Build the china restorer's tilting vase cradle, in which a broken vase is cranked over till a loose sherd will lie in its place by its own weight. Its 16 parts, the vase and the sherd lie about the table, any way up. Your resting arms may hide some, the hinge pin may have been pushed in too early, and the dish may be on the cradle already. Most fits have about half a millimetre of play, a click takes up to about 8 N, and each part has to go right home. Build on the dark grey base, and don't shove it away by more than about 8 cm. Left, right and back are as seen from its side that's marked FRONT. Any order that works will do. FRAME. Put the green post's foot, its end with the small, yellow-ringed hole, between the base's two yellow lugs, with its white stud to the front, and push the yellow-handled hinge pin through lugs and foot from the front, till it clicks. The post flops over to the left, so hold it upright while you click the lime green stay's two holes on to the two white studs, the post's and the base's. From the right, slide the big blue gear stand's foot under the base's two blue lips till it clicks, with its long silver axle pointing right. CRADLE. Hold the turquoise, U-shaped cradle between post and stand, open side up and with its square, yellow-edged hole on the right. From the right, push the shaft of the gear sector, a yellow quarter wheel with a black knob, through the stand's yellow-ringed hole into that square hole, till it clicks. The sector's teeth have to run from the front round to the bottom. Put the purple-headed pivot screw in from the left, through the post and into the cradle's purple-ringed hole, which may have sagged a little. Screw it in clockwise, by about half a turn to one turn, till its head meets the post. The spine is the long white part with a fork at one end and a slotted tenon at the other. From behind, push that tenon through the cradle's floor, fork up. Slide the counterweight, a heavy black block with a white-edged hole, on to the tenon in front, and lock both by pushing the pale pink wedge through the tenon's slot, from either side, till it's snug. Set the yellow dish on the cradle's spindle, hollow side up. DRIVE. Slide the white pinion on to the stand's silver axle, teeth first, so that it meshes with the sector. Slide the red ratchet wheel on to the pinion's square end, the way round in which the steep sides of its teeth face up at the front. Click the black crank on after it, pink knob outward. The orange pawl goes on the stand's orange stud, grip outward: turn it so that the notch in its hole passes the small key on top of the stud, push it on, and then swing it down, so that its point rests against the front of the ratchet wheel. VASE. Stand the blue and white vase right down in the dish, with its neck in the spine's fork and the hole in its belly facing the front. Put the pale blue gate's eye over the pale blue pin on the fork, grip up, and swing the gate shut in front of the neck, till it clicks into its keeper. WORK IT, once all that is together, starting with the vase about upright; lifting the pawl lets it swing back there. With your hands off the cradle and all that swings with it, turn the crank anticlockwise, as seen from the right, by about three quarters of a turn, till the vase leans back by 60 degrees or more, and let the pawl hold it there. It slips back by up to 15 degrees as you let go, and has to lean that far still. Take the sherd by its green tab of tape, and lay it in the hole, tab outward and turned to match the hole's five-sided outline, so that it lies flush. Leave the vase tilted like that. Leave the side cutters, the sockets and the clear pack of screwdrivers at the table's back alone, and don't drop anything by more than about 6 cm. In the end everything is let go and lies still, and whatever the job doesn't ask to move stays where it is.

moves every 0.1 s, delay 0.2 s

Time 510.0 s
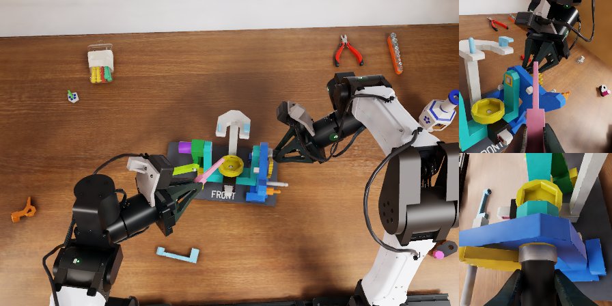C569 R528697324421556476507547588022 L489669301582529550558459429011

R498497501 L491498497509506515490
R498497501 L482484498515509517490
R499497501 L480470498521513516490
R499497501 L479473498524518515490
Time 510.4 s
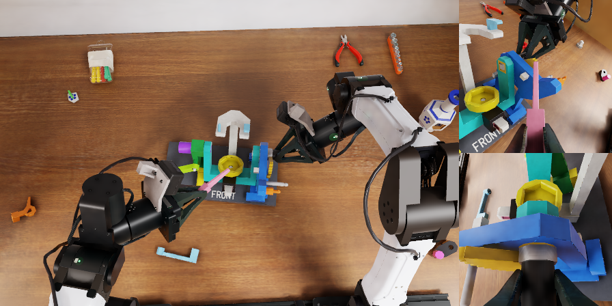C569 R528697324421556476507547588022 L490672298581538545558464427011

R499497501 L478481499525520515490
R499497501 L475495505526520512490
R499497501 L473506510526520510490
R499498501 L476510510524518508490
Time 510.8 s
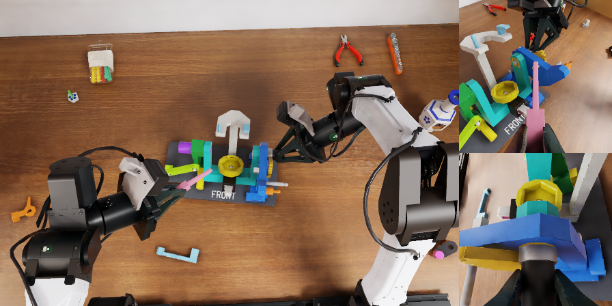C569 R528697324421557476507547588022 L481666298579545542554482418011

R499498501 L478511511526516506490
R499498501 L478513512526514504490
R499498500 L477518512524512502490
R499498501 L480524513525512502490
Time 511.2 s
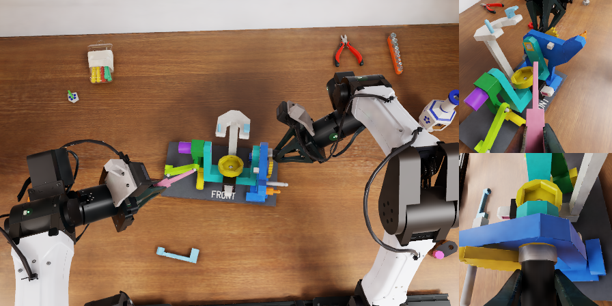C569 R528697324421557476507547588022 L471673301580546538544499410011

R499498500 L484527514527512502490
R499498501 L492521508521509501490
R499498500 L499524506521509500490
R499498500 L503527507522510500490
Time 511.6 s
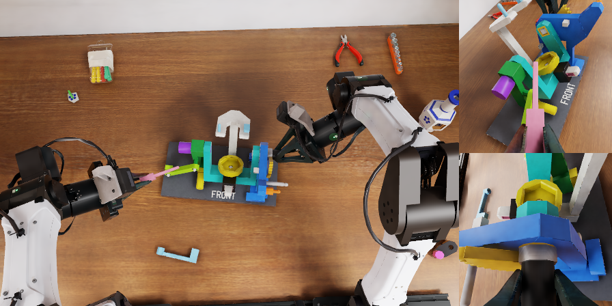C569 R528697324421557476507547588022 L463682307581542540534521408011

R499498500 L508532507521510500490
R499498500 L513531505520511500490
R499498500 L520526501519511499490
R499498500 L525525499518512498490
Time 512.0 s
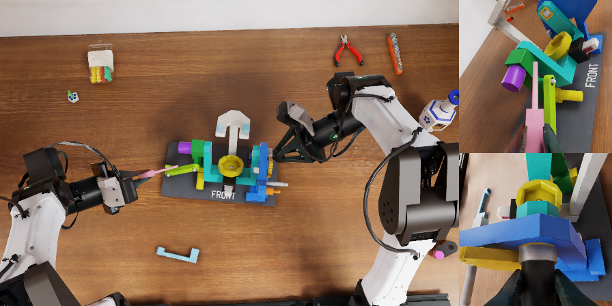C569 R528697324421557476507547588022 L462691313582536544524547415011

R499498500 L527524494515512498490
R499498500 L528523491514512497490
R499498500 L528522488514512498490
R499498500 L529522485512512498490
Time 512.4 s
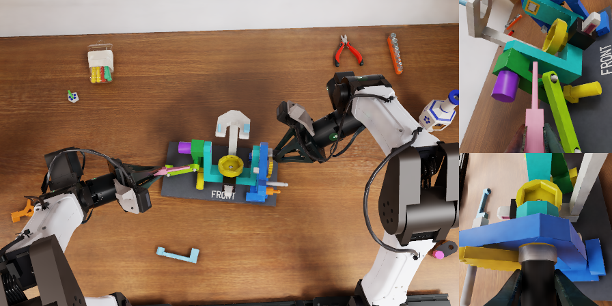C569 R528697324421557476507547588022 L467698316585530543511570430011

R499498500 L521517484506509497490
L519515483504507498490
L517514485505506499490
L518515484503506499490
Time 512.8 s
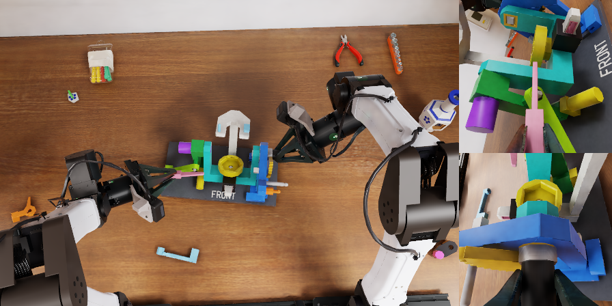C569 R528697324421557476507547588022 L474703316589524539502583444011

L515516484500504499490
L511513486497503498490
L510513486496502499490
L510512487497502499490
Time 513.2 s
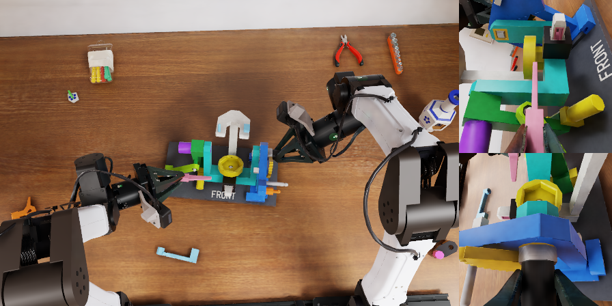C569 R528697324421557476507547588022 L478705315590522538497590455011

L511513486498502500490
L511514487497501500490
L509514488496501500490
L506513489493500499490
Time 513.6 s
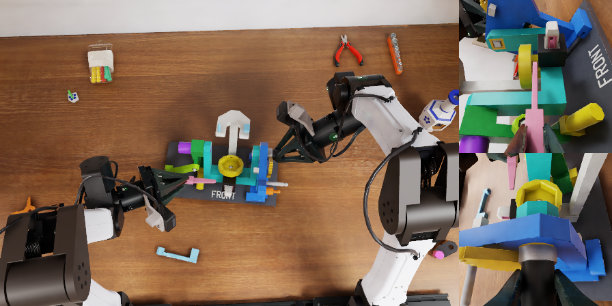C569 R528697324421557476507547588022 L481705314591520537495592462011

L503512490493500499490
L503510490493500499490
L503510491493500499490
L503510491493500499490
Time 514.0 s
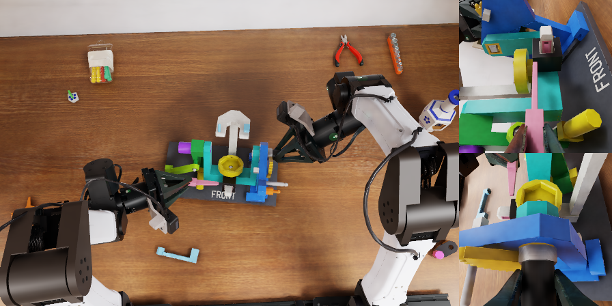C569 R528697324421557476507547588022 L482706313591520537495593463011

L502508493495500500490
L501504496
L501502498
L501501498
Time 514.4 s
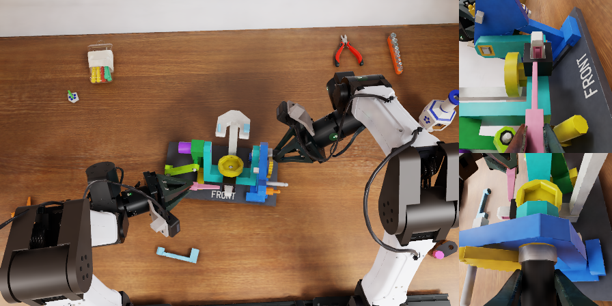C569 R528697324421557476507547588022 L482708311591521536495591459011

hold
hold
hold
hold
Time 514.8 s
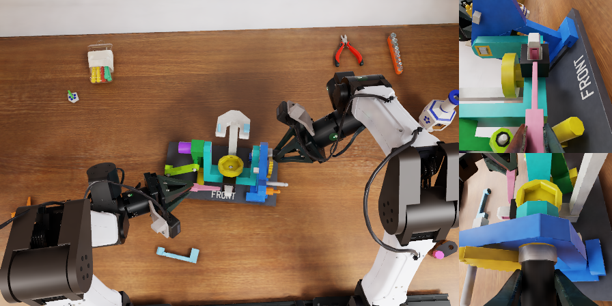C569 R528697324421557476507547588022 L483709311591521536495591458011

hold
L502499499501500499490
L504499499
L504500499
L504502499
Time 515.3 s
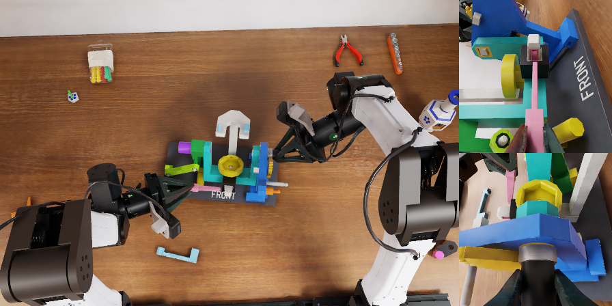C569 R528697324421557476507547588022 L483709310591521536495591459011

L503502500
L503501500
L501502501
L500502501
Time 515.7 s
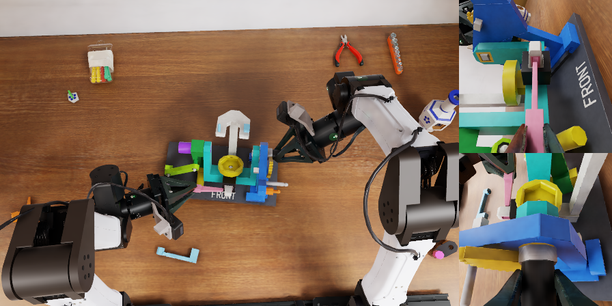C569 R528697324421557476507547588022 L484708310591520535495591459011

L500501502
hold
hold
hold
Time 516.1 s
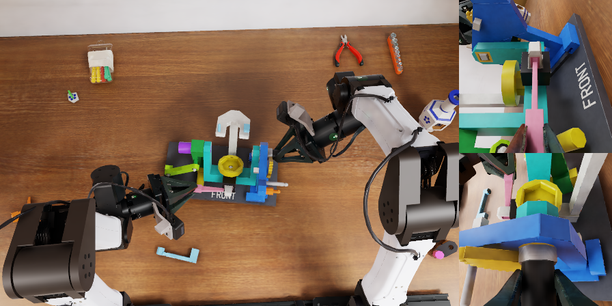C569 R528697324421557476507547588022 L485709310591521536496591458011

hold
hold
L502500500
L504500500
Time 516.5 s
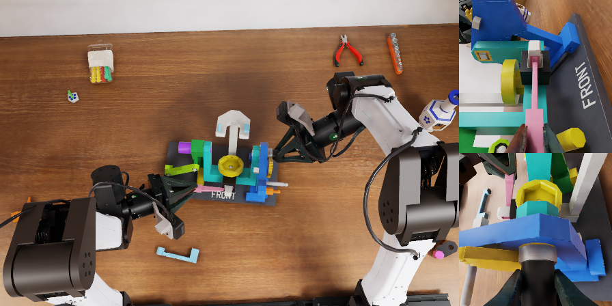C569 R528697324421557476507547588022 L485709310591521536496591458011

L503501499
L501501499
hold
hold
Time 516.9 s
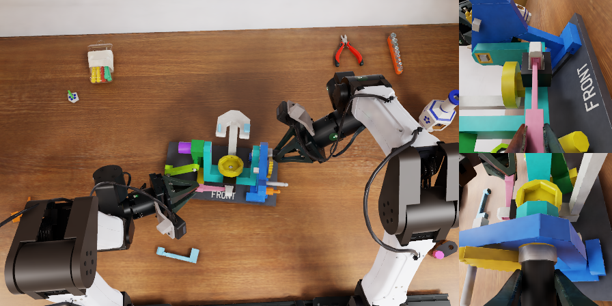C569 R528697324421557476507547588022 L486709310591520536496591459011

L502500499
L503500499
L503500499
L502500499
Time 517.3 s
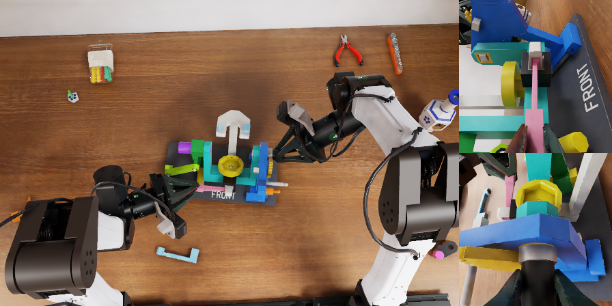C569 R528697324421557476507547588022 L486709310591521536496591459011

hold
hold
hold
L502500499
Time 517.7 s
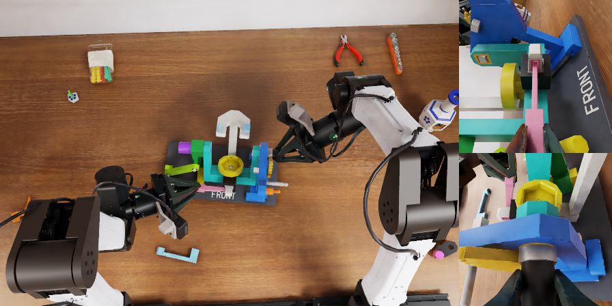C569 R528697324421557476507547588022 L486709310591521536496591458011

L503500499
L503500499
hold
hold
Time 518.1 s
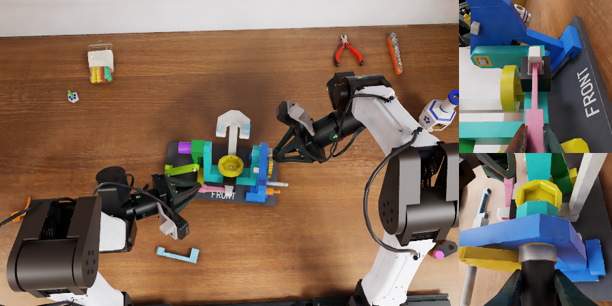C569 R528697324421557476507547588022 L487709310591520536496591459011

hold
hold
L503501500
L506500500
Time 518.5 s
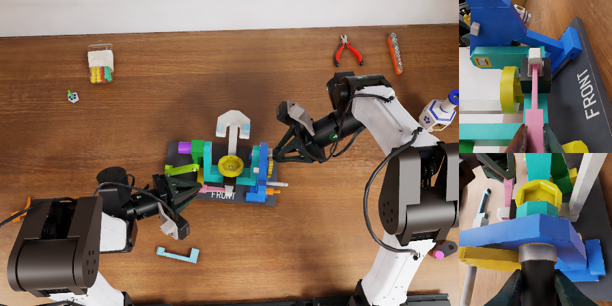C569 R528697324421557476507547588022 L487709310591520536496591458011

L505501500
L505501500
L505501500
L504501500
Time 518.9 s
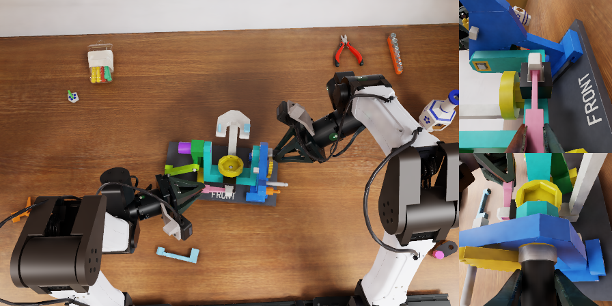C569 R528697324421557476507547588022 L489709310591520535496591459011

L505501500
L506500500
L505501500
L502501500
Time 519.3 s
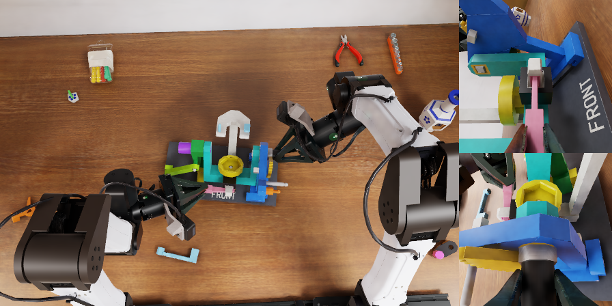C569 R528697324421557476507547588022 L491709309591520536496591459011

hold
hold
hold
L503500500
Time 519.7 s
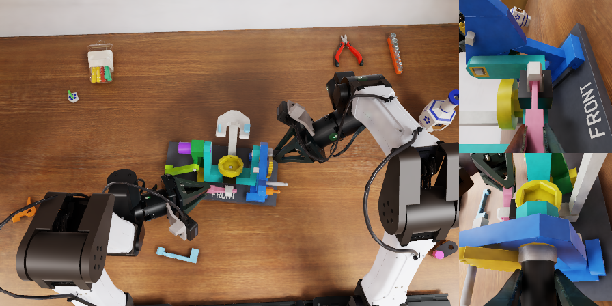C569 R528697324421557476507547588022 L492709309591520536496591458011

L505500500
L507501500
L507501500
L508501500
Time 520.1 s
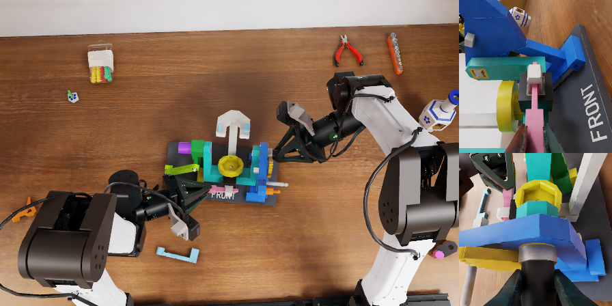C569 R528697324421557476507547588022 L493709309591520536496591459011

L508501500
L507500498
L506499496498502499490
L507499495499503499490
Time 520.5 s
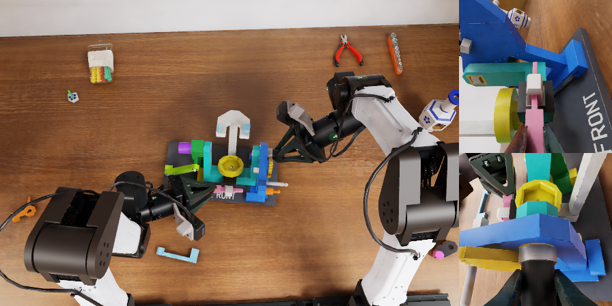C569 R528697324421557476507547588022 L495709309591520536496591459011

L508498493500505498490
L507498493500505498490
L507498493500505499490
L507497493500505499490
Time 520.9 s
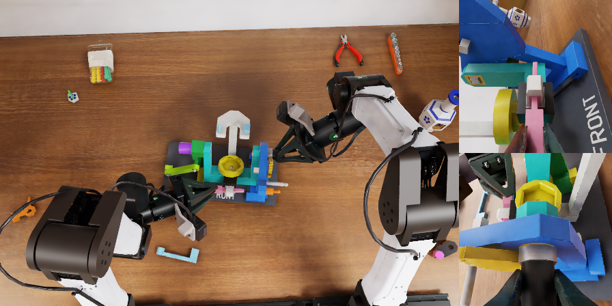C569 R528697324421557476507547588022 L496709309591520536496591458011

L507497493500505499490
L506497494500505499490
L506497494500505499490
L506497494500505499490
L506496495501504499490
L505496495501504499490
L505497495501504499490
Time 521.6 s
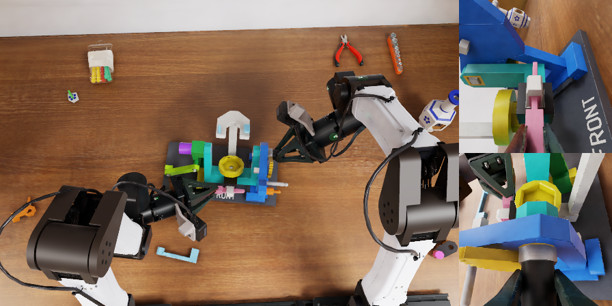C569 R528697324421557477507546588022 L496709309591521536496591458011

L505497495501504499490
L505497495501504499490
L505497495501504499490
L505497495501504499490
L505497495501504499490
L505497495501504498490
L505497495501504498490
L504497495500504499490
L503498497500503499490
L501499499500501500490
L501499499501501500524
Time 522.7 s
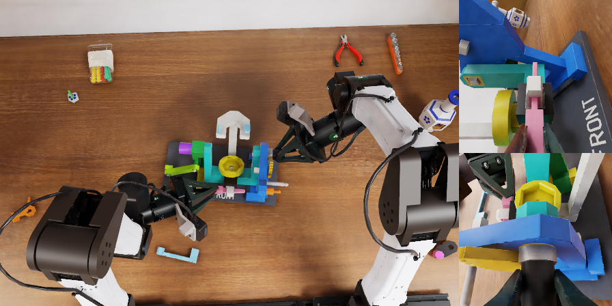C569 R528697324421557477507546588022 L496709309591521536496590458011

L502499499501501499524
L500499500501500499517
L494500506501497500500
L493502507499496501500
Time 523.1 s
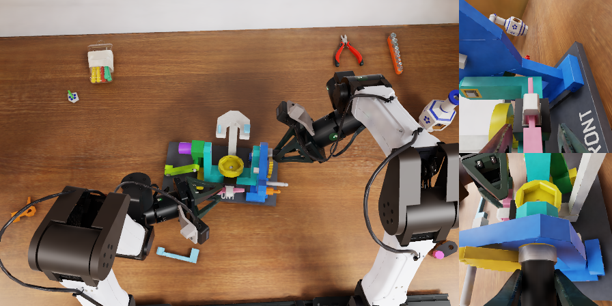C569 R528697324421557477507546588022 L499709307593520532495591458034

L492502507499495501500
L489501506500495501500
L487499505501496501500
L485498502501497501500
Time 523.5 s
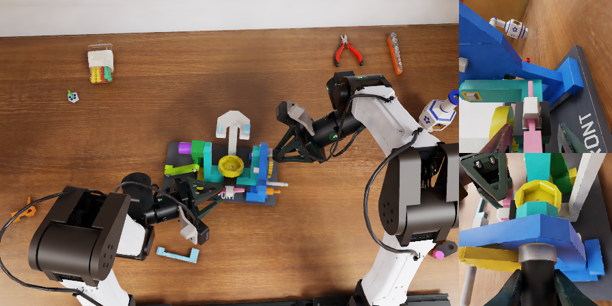C569 R528697324421557477507546588022 L499709307593520531495590457034

L485496498
L486493496504499500500
L488493496504500500500
L489494496503500500500
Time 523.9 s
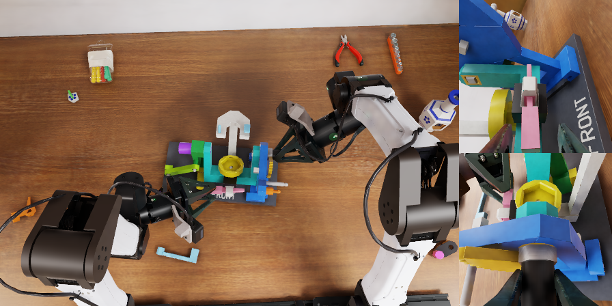C569 R528697324421557477507546588022 L494709307592521534496589455034

L489494496504500501500
L490494496504500501500
L490494496504500501500
L492494498504500500500
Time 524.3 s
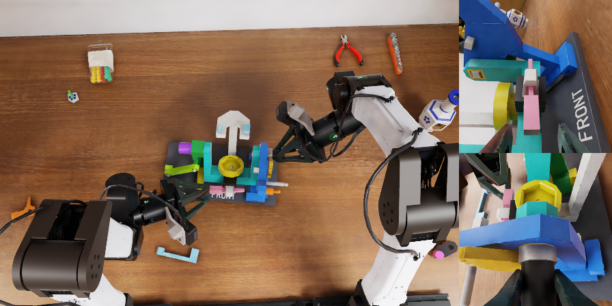C569 R528697324421557477507546588022 L491709306591522535496589454034

L495495498504500500500
L497496498503501500500
L497497499503500500500
L497496500503500500500
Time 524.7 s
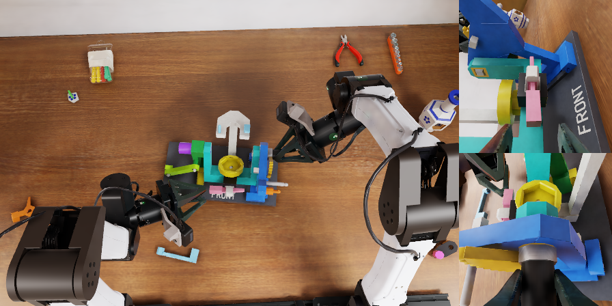C569 R528697324421557477507546588022 L490708306591521535496589455034

L497496500503500501500
L498497500
L499498500
hold
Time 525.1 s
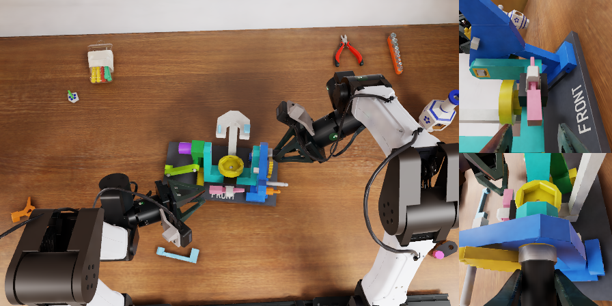C569 R528697324421557477507546588022 L489707305591521535496590456034

hold
hold
R498500500507500500490
R497500500515500500490
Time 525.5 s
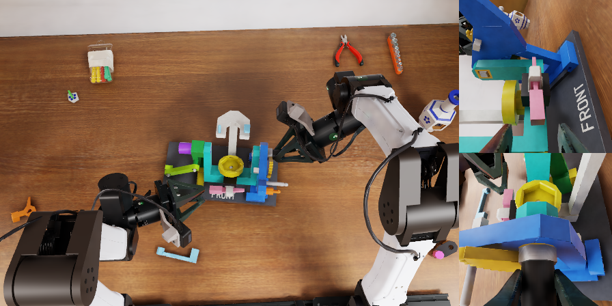C569 R528697324421557477507546588022 L489707305591521535495591458034

R498500498521500499490
R498499498523500498490
R498499498523499497490
R498499498523499497490
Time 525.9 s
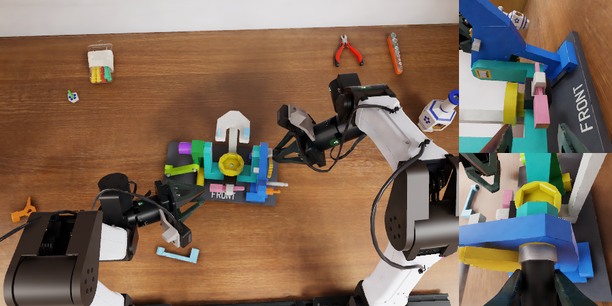C569 R528697324421560487508531595022 L489707305591521535495590458034

R498499498515500497490
R498499498508500498490
R498499498503500499490
R498499498
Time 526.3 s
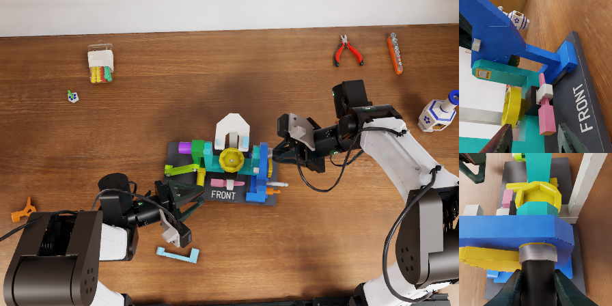C569 R528698324422563500508510599022 L489707305591521535495590458034

R498499498
R498499498
R498499498
R498499498
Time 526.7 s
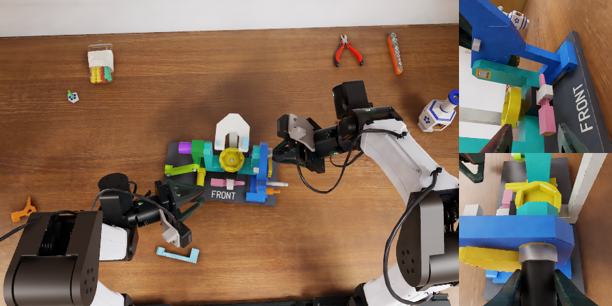C569 R528698324422563501508509599022 L489707305591521535495590458034

R498499498
R498500498
R498500498
R498500498
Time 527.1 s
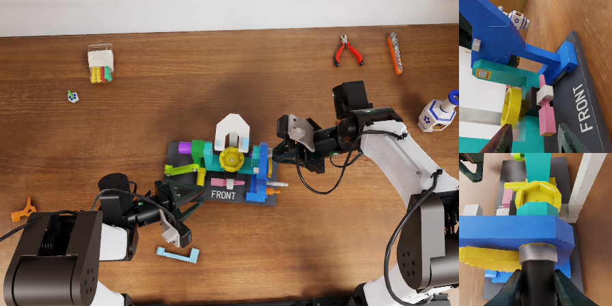C569 R528697324423564502508508599022 L489707305591521535495590458034

R498500498
R498500498500499500524
R498500498500499500524
R502504499499500497515
